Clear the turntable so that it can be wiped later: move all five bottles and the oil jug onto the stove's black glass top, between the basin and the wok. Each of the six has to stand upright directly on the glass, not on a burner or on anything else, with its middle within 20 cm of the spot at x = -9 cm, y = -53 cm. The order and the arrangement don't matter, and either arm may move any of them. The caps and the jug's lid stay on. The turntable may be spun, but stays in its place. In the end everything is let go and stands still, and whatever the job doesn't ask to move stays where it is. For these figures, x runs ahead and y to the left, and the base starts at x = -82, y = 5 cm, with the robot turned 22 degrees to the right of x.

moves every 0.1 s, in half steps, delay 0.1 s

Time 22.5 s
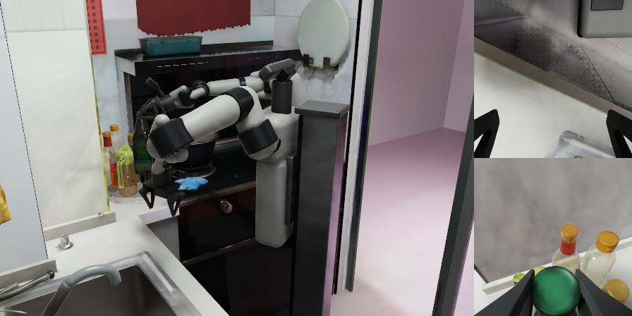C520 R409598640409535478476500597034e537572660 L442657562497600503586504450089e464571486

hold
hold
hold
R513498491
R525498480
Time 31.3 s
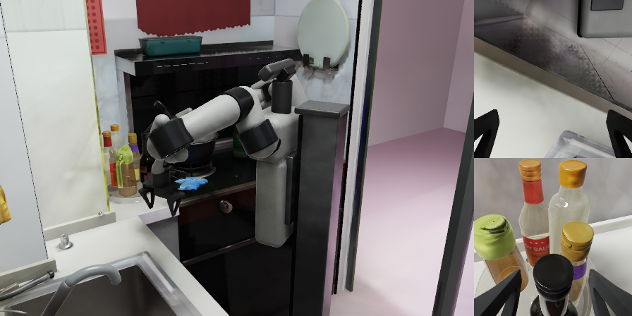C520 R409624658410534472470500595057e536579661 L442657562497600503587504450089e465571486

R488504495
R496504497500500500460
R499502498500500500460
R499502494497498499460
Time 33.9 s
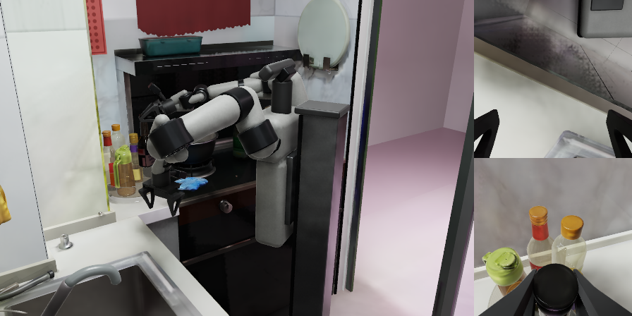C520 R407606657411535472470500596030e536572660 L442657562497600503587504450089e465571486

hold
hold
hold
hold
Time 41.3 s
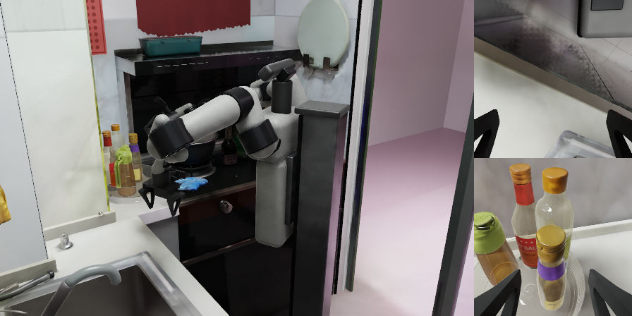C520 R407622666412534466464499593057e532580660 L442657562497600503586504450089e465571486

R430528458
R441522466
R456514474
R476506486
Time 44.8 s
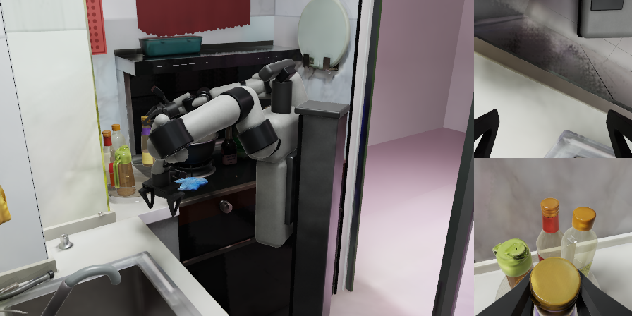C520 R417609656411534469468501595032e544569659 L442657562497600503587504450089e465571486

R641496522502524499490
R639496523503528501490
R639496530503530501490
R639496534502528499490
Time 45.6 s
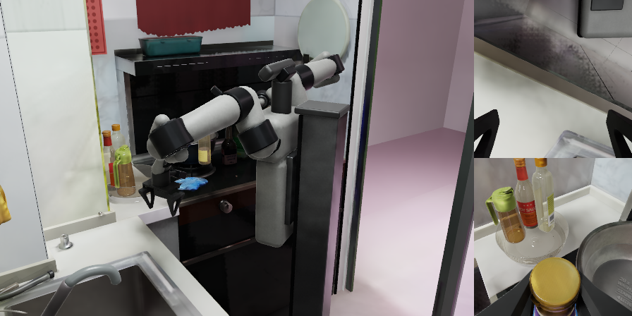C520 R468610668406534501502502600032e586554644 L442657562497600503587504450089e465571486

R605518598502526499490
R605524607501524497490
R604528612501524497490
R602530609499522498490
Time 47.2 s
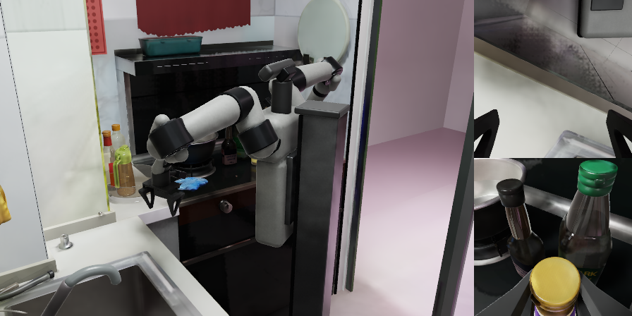C520 R520633726414534538540501592032e584558647 L442657562497600503587504450089e465571486

R511506503501502497527
R510508501501502497527
R510508501501502497523
R507510501499500498505
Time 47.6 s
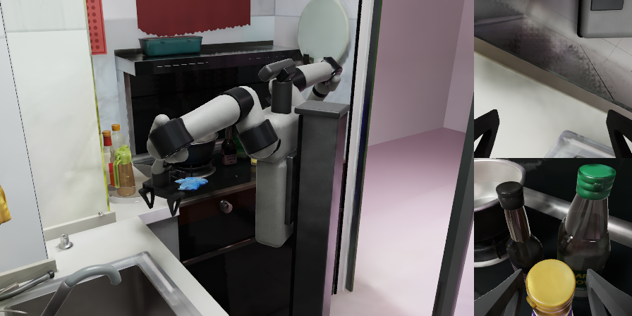C520 R520632726414533538540500592057e584558647 L442657562497600503587504450089e465571486

R505506502
R504504500
R500502496
hold
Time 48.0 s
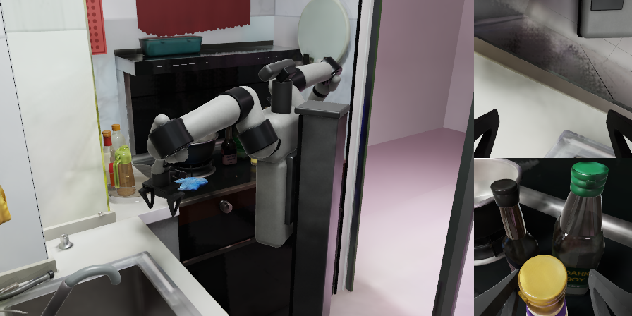C520 R522633727414534539541499591057e584557646 L442657562497600503587504450089e465571486

R504478495
R509454495
R503432494
R493424492503496501500
R457438475503486501500
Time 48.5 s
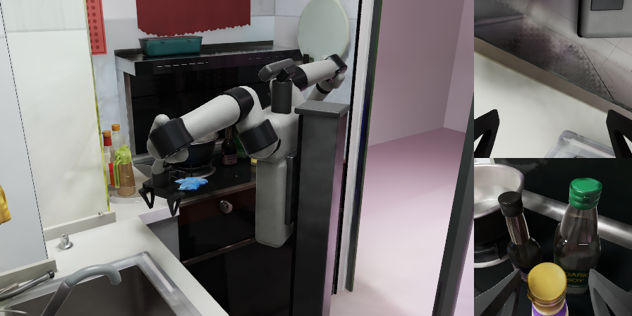C520 R523625726414534539541500591057e587555643 L442657562497600503587504450089e465571486

R431456464500480500500
R398466450500472500500
R375466440501468502500
R363468435499466503500
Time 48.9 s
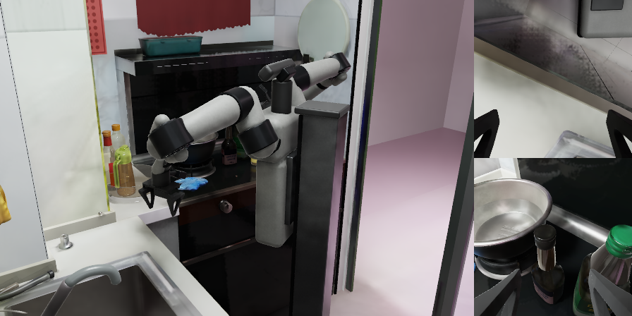C520 R505616718409534524526500597057e588553642 L442657562497600503587504450089e465571486

R366470436500466500500
R369468439500466500500
R367468435500466500500
R369470434500466500500
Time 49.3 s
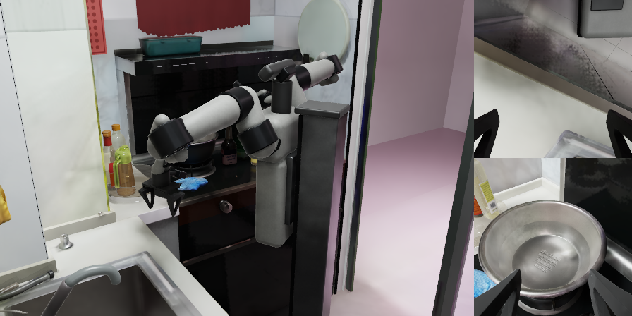C520 R482611707406534506506500600057e582555647 L442657562497600503587504450089e465571486

R369470434500466500500
R371470438500468500500
R373470437501468502500
R372474435500470500500
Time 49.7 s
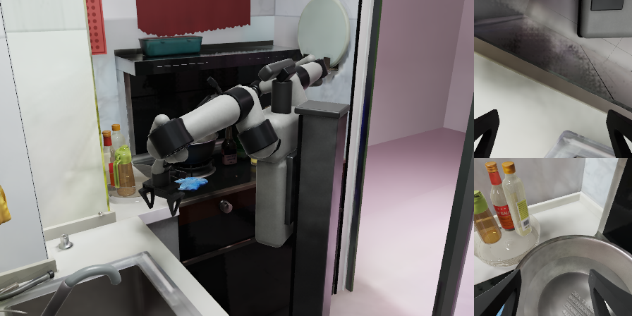C520 R453605693407533482481500598057e568560655 L442657562497600503587504450089e465571486

R372478435502472499500
R370486431502472499500
R370494427500474500500
R371508424498478501500
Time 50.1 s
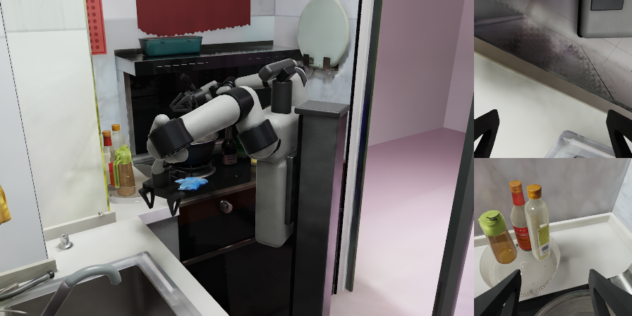C520 R430602683411533468466499594057e552565660 L442657562497600503587504450089e465571486

R374518422499480498500
R381532423498482496500
R385532426499484498500
R410530439500488500500
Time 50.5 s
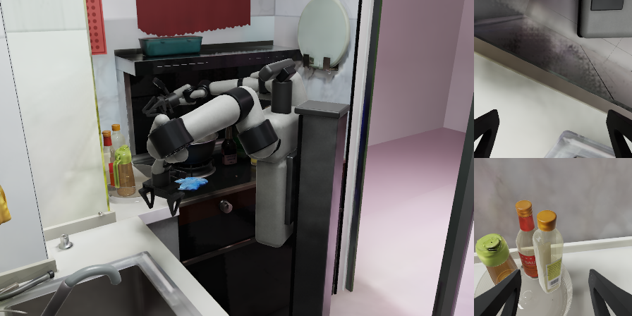C520 R403606669416534457454499589057e529574658 L442657562497600503587504450089e465571486

R435526451497492499500
R468512474
R492502493
hold
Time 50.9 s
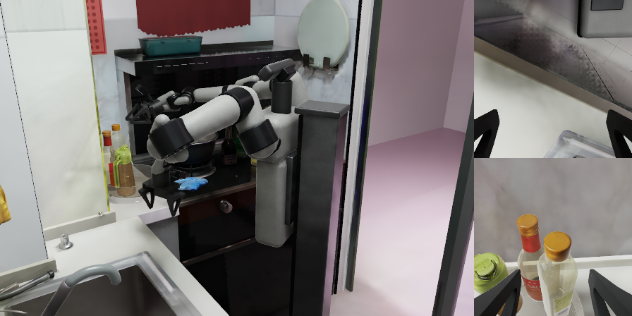C520 R394609661418533453450500587057e518578654 L442657561497600503587504450089e465571486

R502498504
R502498504
R502498504
R502498504
R501496502
R501496502
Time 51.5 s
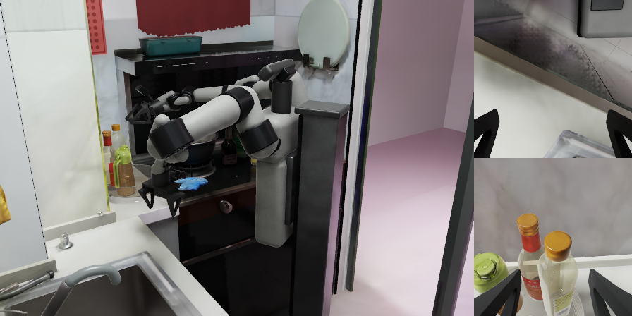C520 R394609662418533453450500587057e518578654 L442657561497600503587504450089e465571486

hold
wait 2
R481506490
R463516481
R443524460
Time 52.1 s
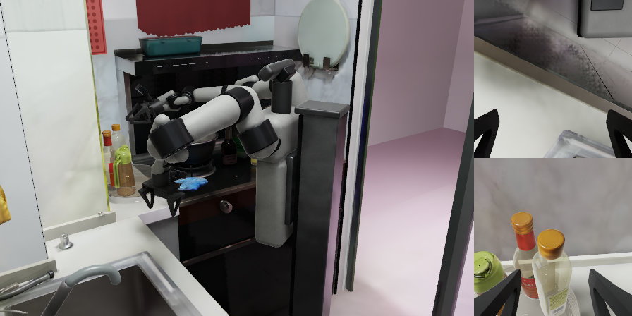C520 R392610664417534455452499588057e514579652 L442657562497600503587504450089e465571486

R432530446
R444524451
R458516459
R476506477
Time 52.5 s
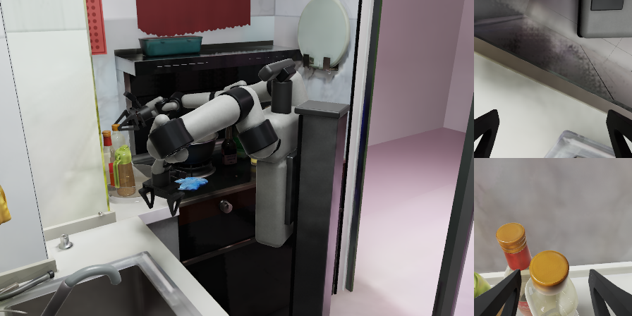C520 R381615656418534454451500587057e505581645 L442657562497600503587504450089e465571486

R488502486
R494502494501498502460
R496500497501500502460
R498500492500500500460
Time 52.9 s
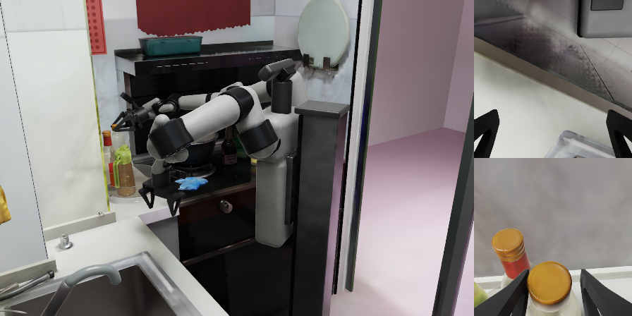C520 R380615656418534454451500587031e502582643 L442657562497600503587504450089e465571486

R499498494498500501470
R497498495498498501470
R498498496498500501470
R498480496
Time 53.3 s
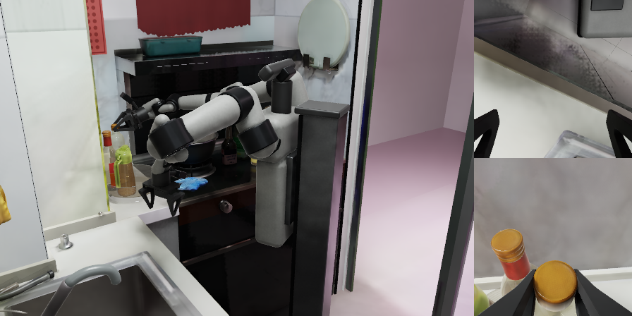C520 R380615656418534454451500587031e502581643 L442657562497600503587504450089e465571486

R497462495
R496426497
R495392498
R494382497502498508490
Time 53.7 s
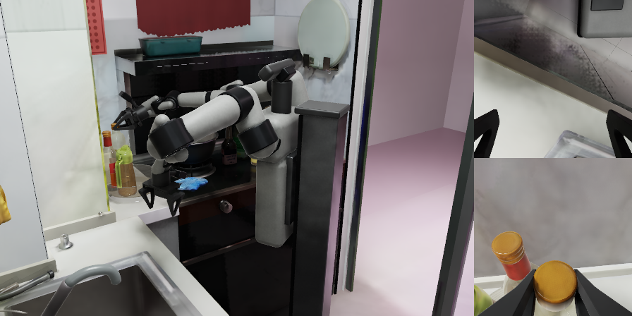C520 R380612655419537454452503588031e502579642 L442657562497600503587504450089e465571486

R494394494502498508490
R497440495
R497468499
R497480499
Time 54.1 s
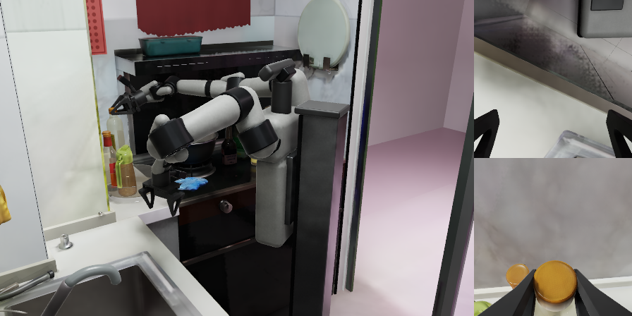C520 R380599655419536454451500587031e502573641 L442657562497600503587504450089e465571486

R497480499
R499482498
R499482498
R498484501
R499486498
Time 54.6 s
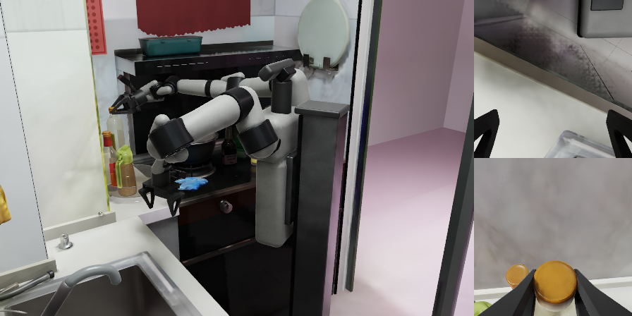C520 R380598655418535454451501587031e502573641 L442657562497600503587504450089e465571486

R498488496
hold
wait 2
R519496510
R537498523
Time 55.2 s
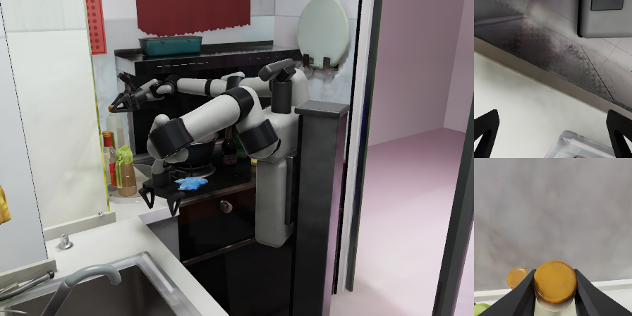C520 R380597654419535453450500587031e506572644 L442657562497600503587504450089e465571486

R566496535498508501490
R587498544498514501490
R616502531499518498490
R632500527500526500490
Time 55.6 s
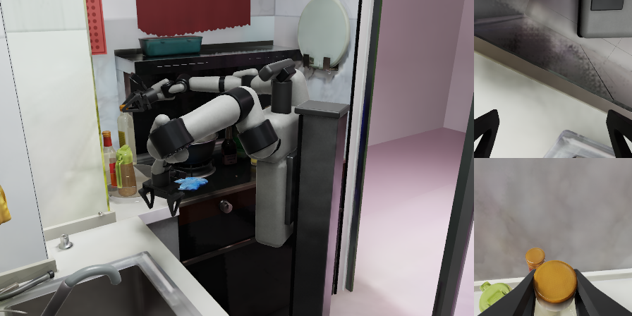C520 R393597656417534456453500588031e520570653 L442657561497600503587504450089e465571486

R644496518500528500490
R644488518501530502490
R643486517501532502490
R639486514501532502490
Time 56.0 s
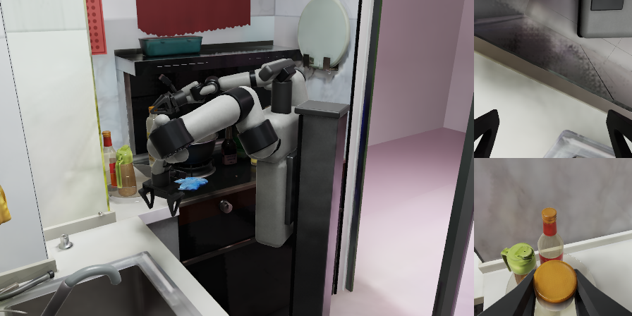C520 R421598656410535472470501595031e550562658 L442657561497600503587504450089e465571486

R639490519500532500490
R639488523501534502490
R639492539503534501490
R636496550501534502490
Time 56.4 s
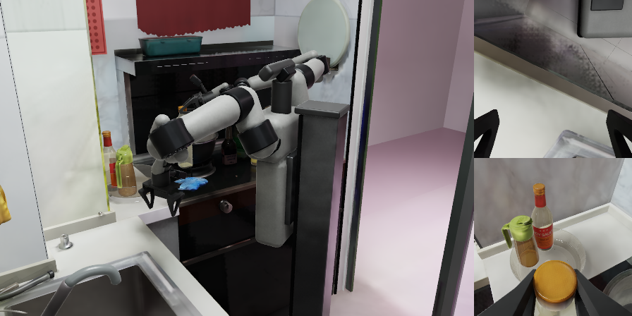C520 R449598658407535491491501600031e576554649 L442657561497600503587504450089e465571486

R627502573501534502490
R621508583503534501490
R610512595503530501490
R600516598500526500490
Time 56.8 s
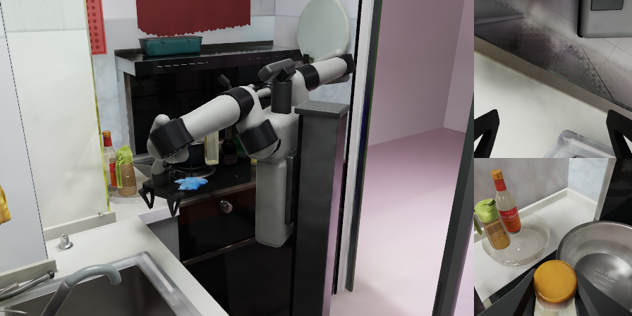C520 R477600674407534516517501599031e594551635 L442657561497600503587504450089e465571486

R592520609502524499490
R593530614501524497490
R584532614499522498490
R577532611499520498490
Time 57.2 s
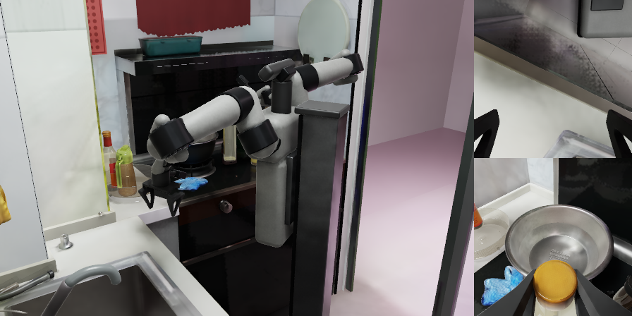C520 R493604694410534529530500595031e598551631 L442657561497600503587504450089e465571486

R562536591497516499490
R547542570497512499490
R521560539
R507574517
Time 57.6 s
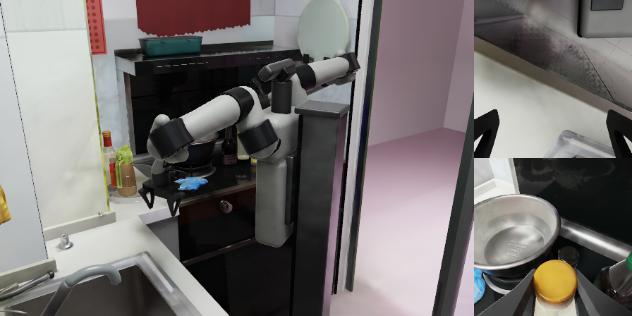C520 R505612713414533539541499591031e594552635 L442657561497600503587504450089e465571486

R501566502
R502546499
R499518503
R503508505
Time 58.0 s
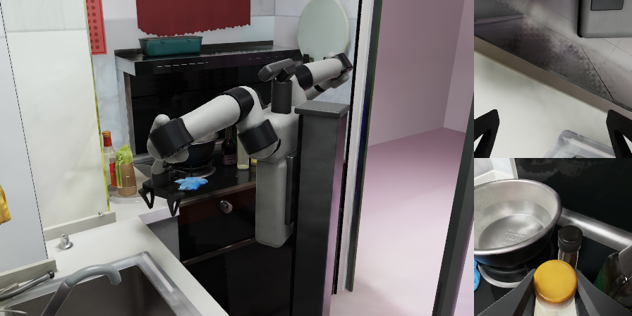C520 R505621713414534537540500592031e591553639 L442657561497600503587504450089e465571486

R504506503499502498528
R505506502499502498528
R505506502499502498525
R504508500497502499505
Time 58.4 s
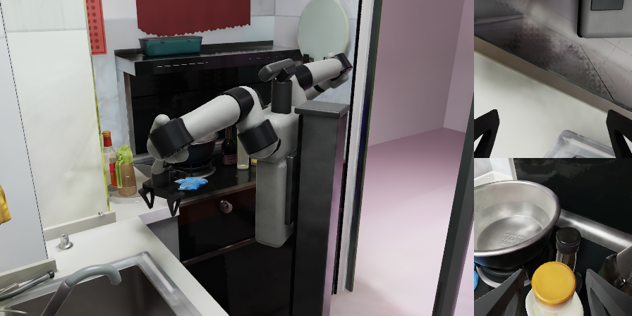C520 R505620713414533538540499592055e590553639 L442657561497600503587504450089e465571486

R503506501
R503504501
hold
hold
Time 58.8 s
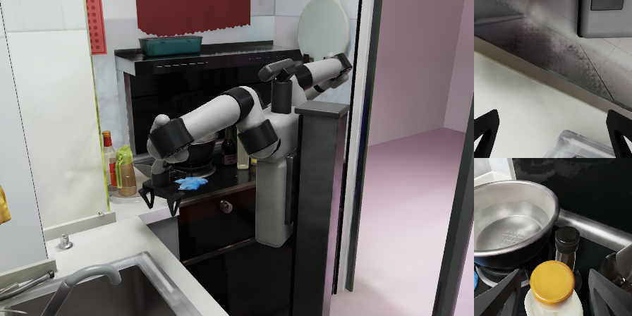C520 R505621713414534538541500591057e591553638 L442657561497600503587504450089e465571486

hold
R505474497
R511446494
R503434489503498501500
R492440486503494501500
R468464470500488500500
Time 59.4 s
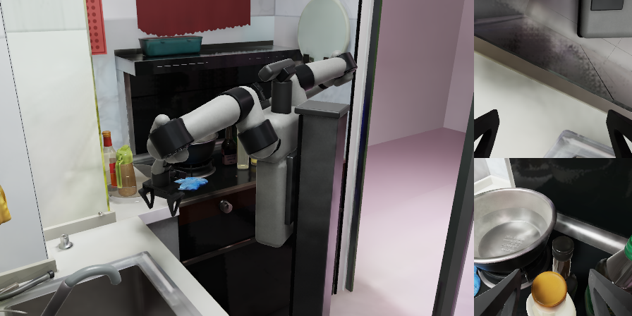C520 R506612713414535538541500591057e594552635 L442657561497600503587504450089e465571486

R448474462501484502500
R420482443501478502500
R394484430500472500500
R378482420500468500500
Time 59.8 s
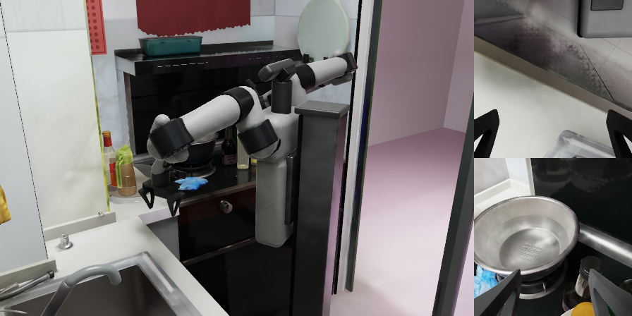C520 R495609705411534529531501595057e593552636 L442657561497600503587504450089e465571486

R382482423502468499500
R383484422502470499500
R382484420500470500500
R381484418500468500500
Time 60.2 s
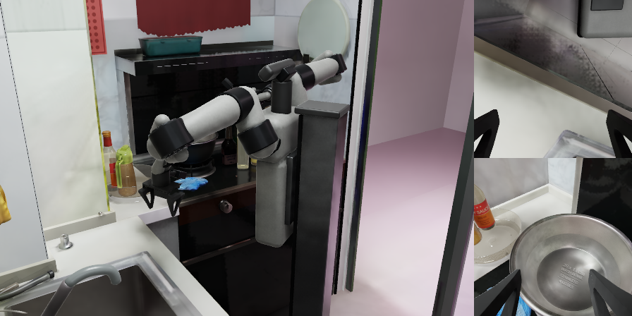C520 R469606689406534508509501600057e583554645 L442657561497600503587504450089e465571486

R384486419500470500500
R385488421502472499500
R387494424502472499500
R387494424500474500500
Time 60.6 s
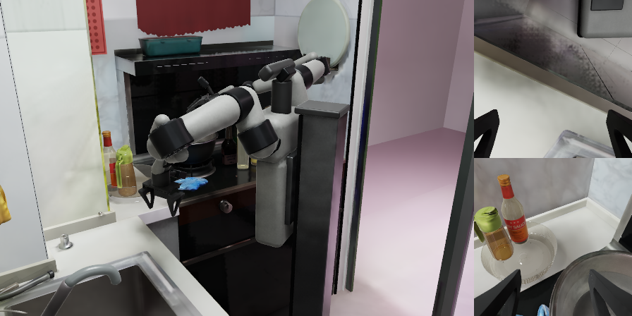C520 R445602674406533490489500599057e569557653 L442657561497600503587504450089e465571486

R387498424499476498500
R384506424499476498500
R382512425502478499500
R383524426502480499500
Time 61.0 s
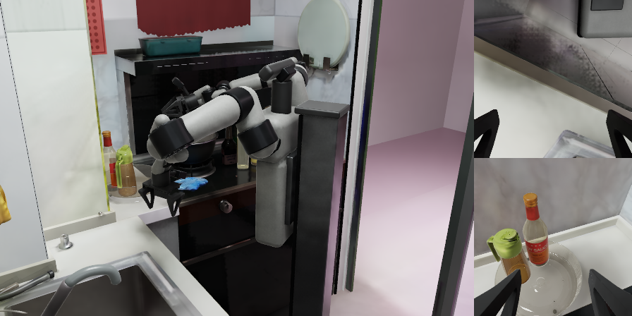C520 R425602663408533478477500597057e553563658 L442657561497600503587504450089e465571486

R382528427499482498500
R387532433499484498500
R393534435500484500500
R418530449500488500500
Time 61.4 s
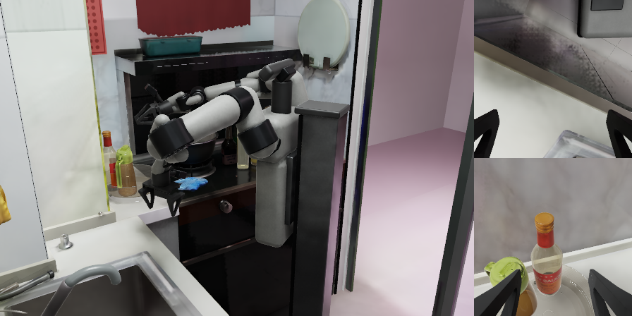C520 R399608650411533468466500594057e529572657 L442657561497600503587504450089e465571486

R440524460499492498500
R471510479
R492500493
hold
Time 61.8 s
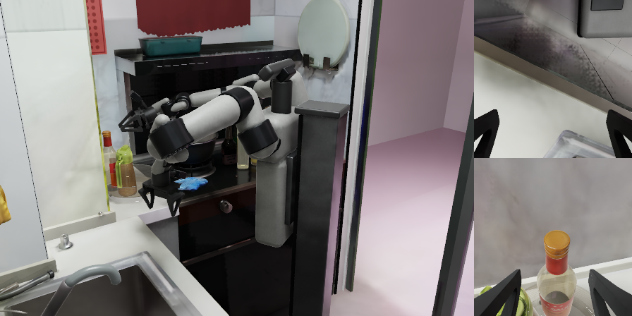C520 R391611644412533465463501593057e519577654 L442657561497600503587504450089e465571486

hold
hold
hold
hold
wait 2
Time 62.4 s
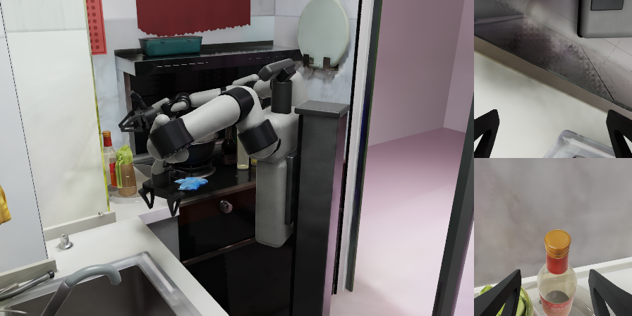C520 R391611644413533465463500593057e518577654 L442657561497600503587504450089e465571486

hold
R479506495
R458514489
R439524471
R431530451
R443524458
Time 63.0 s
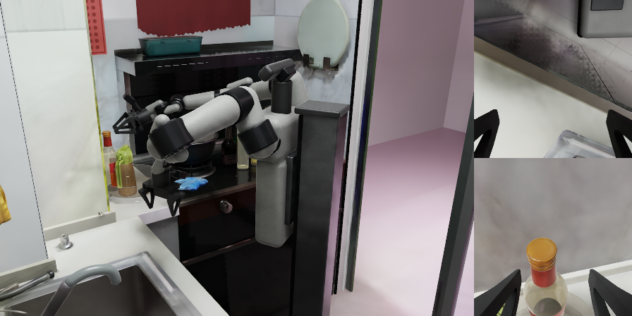C520 R381615644412534467464499593057e510580649 L442657562497600503587504450089e465571486

R458516464
R475508479
R487504489
R496502493500500500460
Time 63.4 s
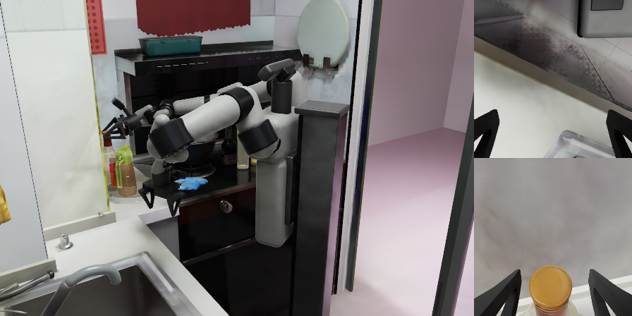C520 R375617640412534465463500593057e503582644 L442657562497600503587504450089e465571486

R499502498500500500460
R498500496500500500460
R498500496498500501473
R499500494498500501473
